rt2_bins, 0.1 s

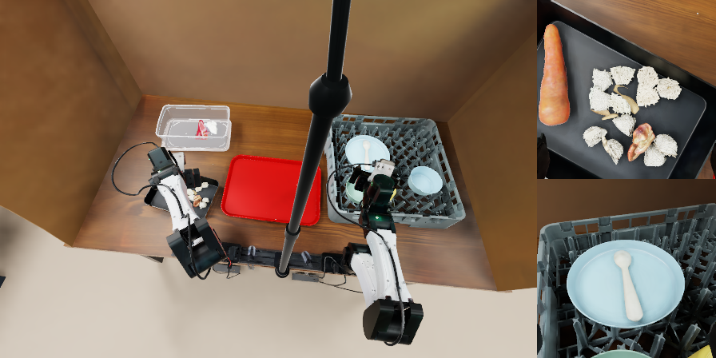R 291 -292 232, 91 -22 -35, -24 -97 0, 94. L 221 386 157, 42 14 -89, 30 -96 -1, 94. Camera -178 43 992, 47 3 -88, 9 -100 1

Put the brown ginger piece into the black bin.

1 128 128 128 128 128 128 1 128 128 128 128 128 128 0
